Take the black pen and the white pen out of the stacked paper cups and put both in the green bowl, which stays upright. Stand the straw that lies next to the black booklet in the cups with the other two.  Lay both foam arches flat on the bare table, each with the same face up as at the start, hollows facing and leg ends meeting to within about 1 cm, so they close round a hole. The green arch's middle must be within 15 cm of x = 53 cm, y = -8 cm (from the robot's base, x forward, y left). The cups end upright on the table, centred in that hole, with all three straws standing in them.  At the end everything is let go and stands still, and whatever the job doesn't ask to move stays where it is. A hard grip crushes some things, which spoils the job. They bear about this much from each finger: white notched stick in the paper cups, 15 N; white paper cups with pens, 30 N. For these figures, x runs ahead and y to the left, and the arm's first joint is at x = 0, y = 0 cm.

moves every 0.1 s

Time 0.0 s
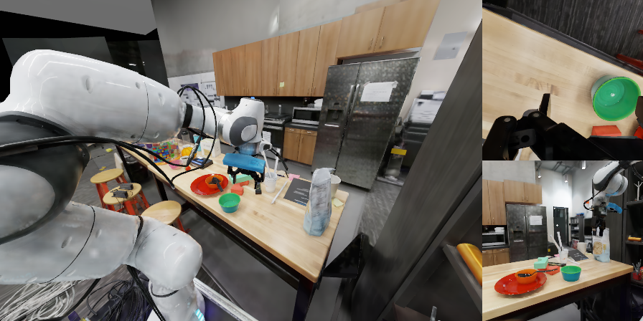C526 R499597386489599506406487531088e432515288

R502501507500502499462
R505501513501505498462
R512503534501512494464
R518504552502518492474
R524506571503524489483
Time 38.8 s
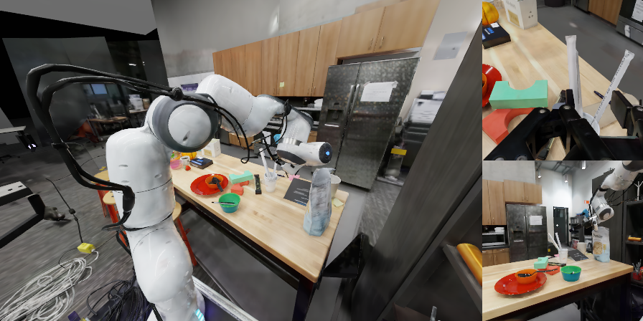C526 R543588444471538588595502531045e465515334

R502501501
R502501501
R502502501
R501502501
R501502501
R501502501
R501502501
R501502501
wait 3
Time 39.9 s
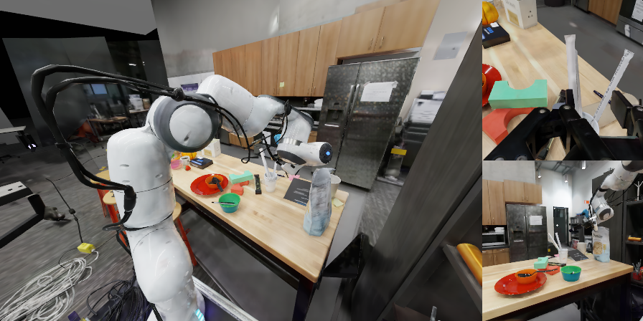C526 R543588445471538588595502530045e466515334

hold
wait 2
R495502500499498496517
R490505500497496493517
R475512499494490484515
R463518499491485476506
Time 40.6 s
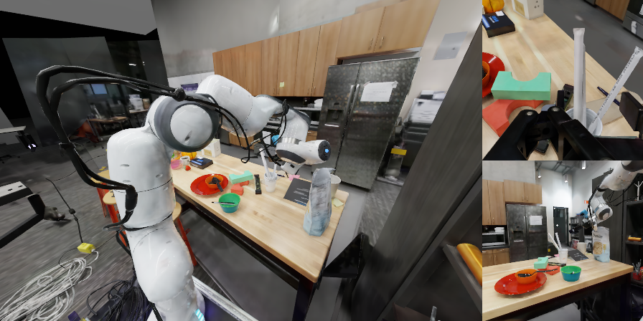C526 R540591445468544584593496537062e465515334

R448524498487480467500
R437527497485476461500
R432528498484472459500
R431529499484470459500
R438530504484467461500
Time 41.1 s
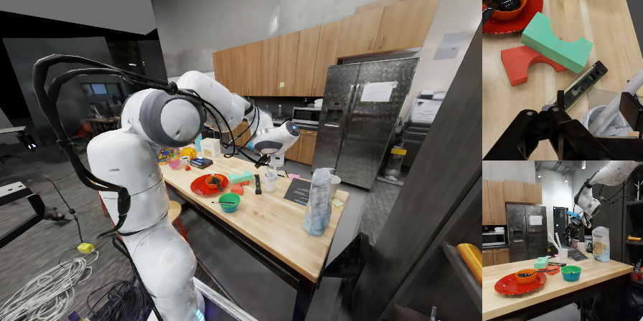C526 R518602448471575560565470569062e456513333

R445532510484464463500
R455534521483461467500
R462535531483460470500
R472536544481459474500
R479536556480458477500
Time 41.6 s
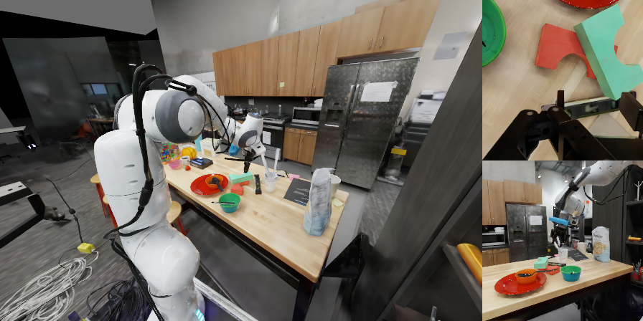C526 R500614457485595526507474596062e454514340

R483535558480461481500
R487533557480464485500
R492525545484473489500
R497517534488481493500
R501508520492489497500
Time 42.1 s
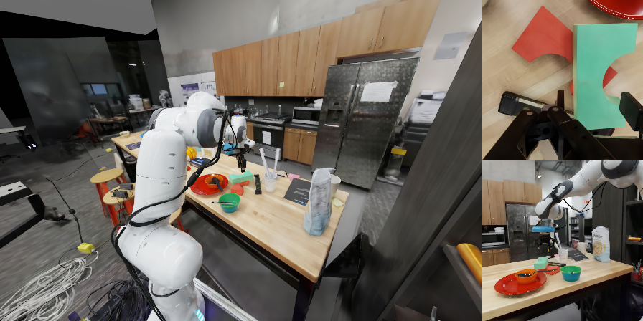C526 R494625473499600503468497595062e460525360

R502502509495493499500
R502498502497496500500
R500497499498496501500
R498497497498496501500
R498498496498496501500
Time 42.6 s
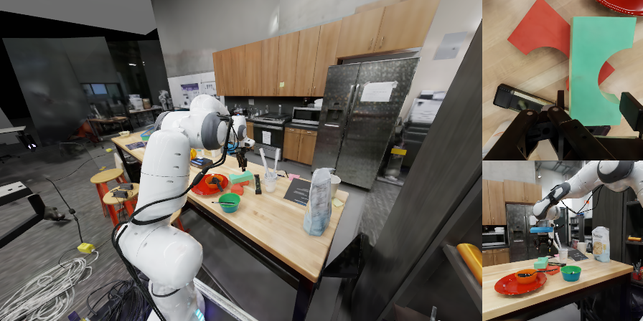C526 R495625475500600500465500594062e462528363

R498499497499497501500
R498500498
hold
hold
hold
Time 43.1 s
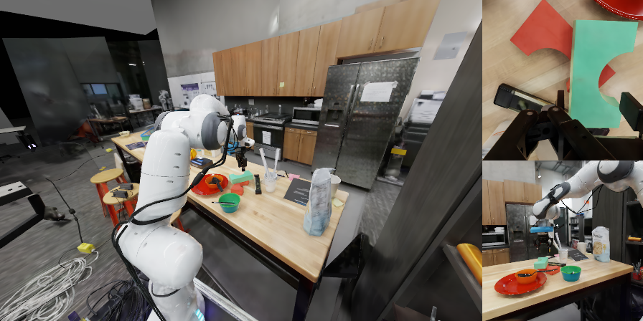C526 R494624475500600499463500593062e462528363

hold
hold
hold
hold
R498507500
R498514500
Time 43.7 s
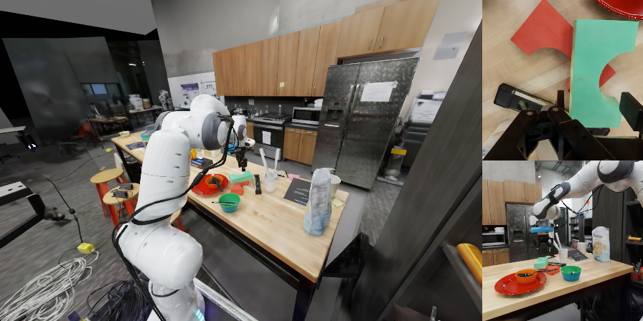C526 R495625475499600499463500593062e462528364

R498528500
R498540502501501500500
R499544503
R500543504
R501532504502502498500
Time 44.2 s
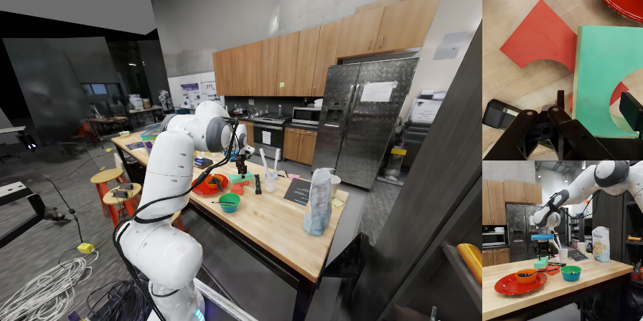C526 R493638474498600498462501593062e464531367

R502521504502502498500
R502510504502502498500
R502503504503502498500
R502500504503502498500
R502500504503502498500
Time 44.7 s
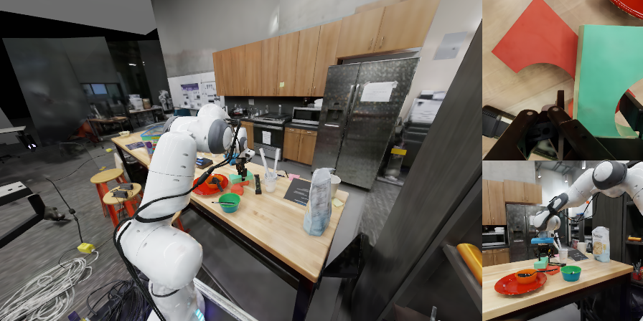C526 R493642474497600497462501593062e464532368

R502500503503502498500
R502500503503502498500
R502501501502502498500
hold
hold
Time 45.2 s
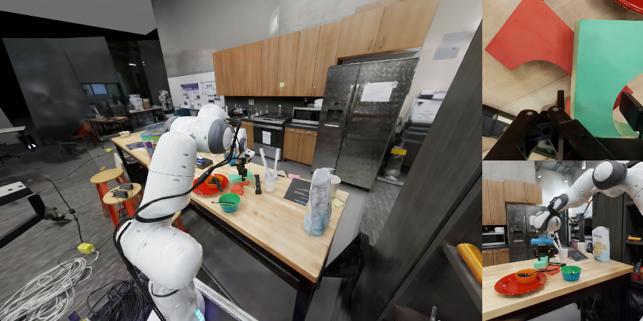C526 R494643475499600500464500593062e464532368

R500498498
R499497498
R499497499
R499498499
hold
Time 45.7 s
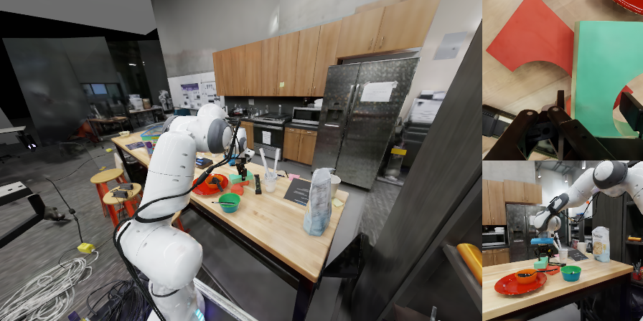C526 R494642475499600500464500593062e464532368

hold
hold
hold
hold
R500500500500500500460
R500500500500500500460
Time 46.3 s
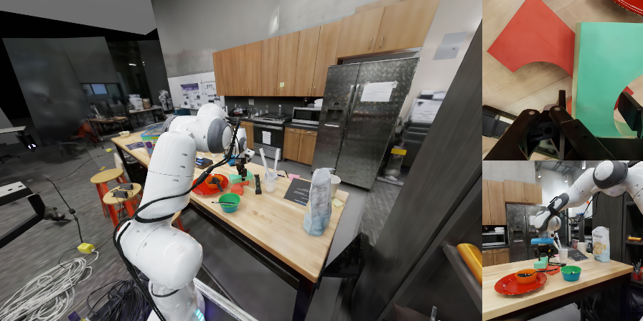C526 R494642475499600500464500593054e464532368

R500500500500500500460
R500500500500500500460
R500500500500500500460
R500500500500500500465
R500493500500500500465
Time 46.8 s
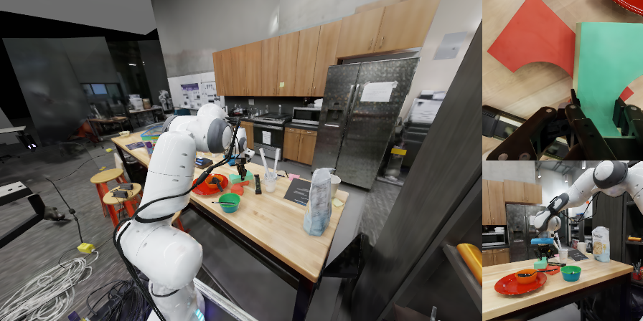C526 R494642475499600500464500593035e464531367

R500487500500500500465
R504474493
R506464486
R517471461
R525483438
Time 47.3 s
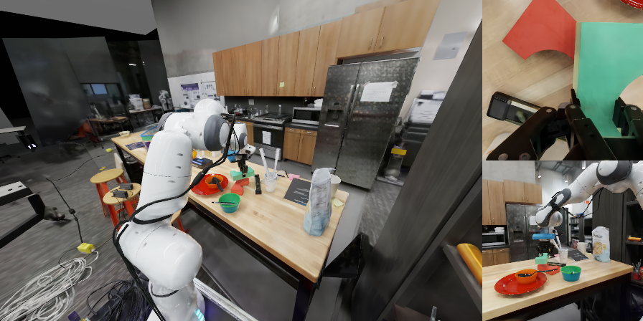C526 R497634472501600501465499594035e463528363

R531496419498499502490
R532503412499499502490
R531505412
R530505414
R529503415
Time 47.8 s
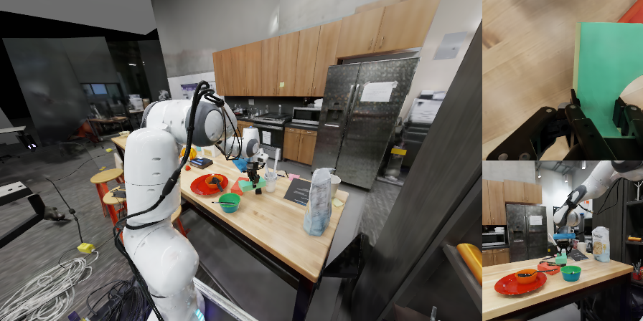C526 R512636441501600498466502594035e461518347

R530502417
R531501418502499501490
R531501420502499501490
R530502424503499501490
R530503428503498501490
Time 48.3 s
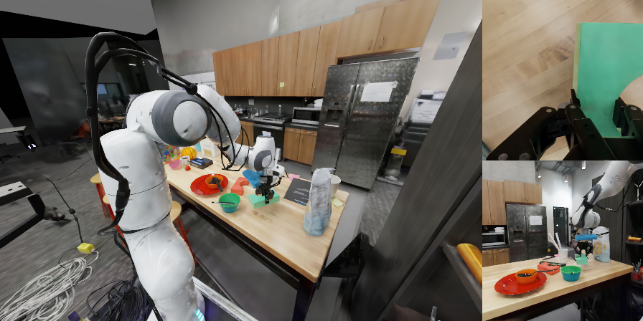C526 R526639409500600497466503594035e458513335

R521513450503498501490
R513523471503498501490
R504526491503498501490
R501527502503498501490
R503522507503498501490
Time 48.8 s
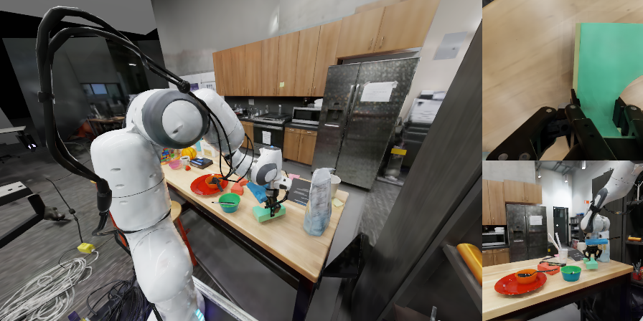C526 R529647397500600498466502594035e459513333

R505518508
R506511509
R506506509
R506502508
R506501508
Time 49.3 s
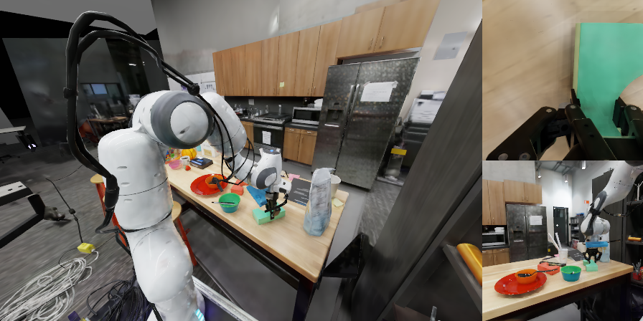C526 R529650397500600498466501594035e461514335

R506501508
R506501507
R505501506
R504501504
R503501502
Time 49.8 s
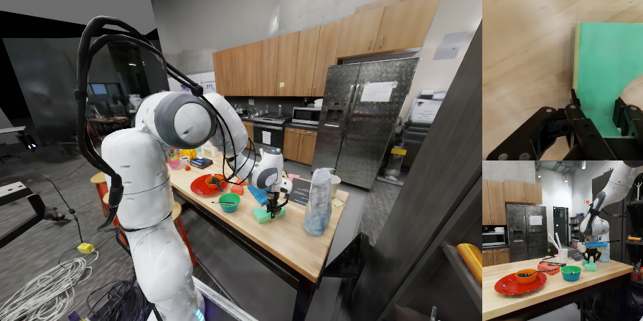C526 R530651399499600500465499593035e462514335

hold
hold
hold
hold
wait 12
R499500499499500500514
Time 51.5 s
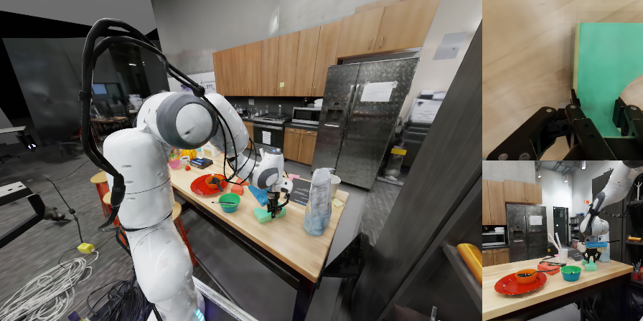C526 R531651399499600500465499594035e462514336

R499499499499500500514
R499499499499500500514
R499499499499500500509
hold
hold
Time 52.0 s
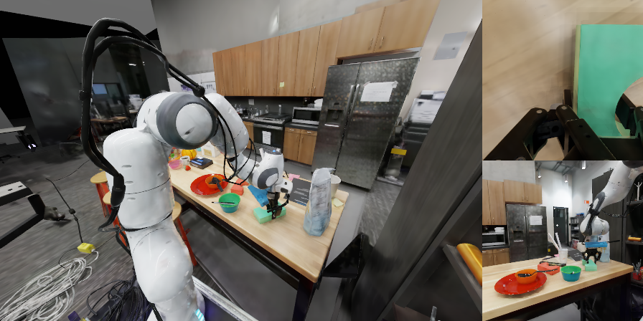C526 R530651399499600500465500594049e462514336

hold
hold
hold
R500493501
R500487501
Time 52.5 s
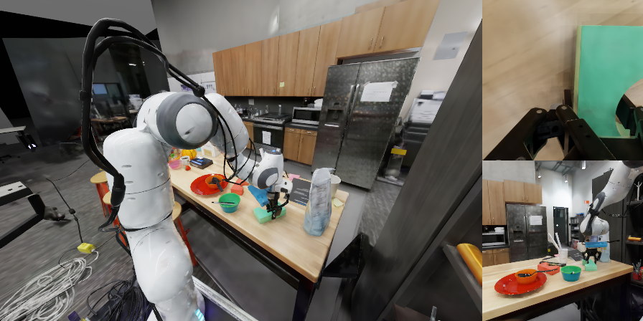C526 R530651399499600499464500593049e461514335

R501471501
R501457501
R493447510501497499513
R485443520501493499513
R470455538501485499511
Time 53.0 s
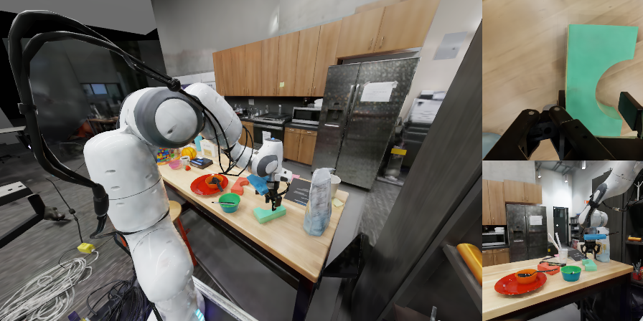C526 R528637402499600499461500592061e456512331

R460468554501479500500
R455484565501475500500
R455495570500473500500
R458502572500473501500
R462506574500473501500
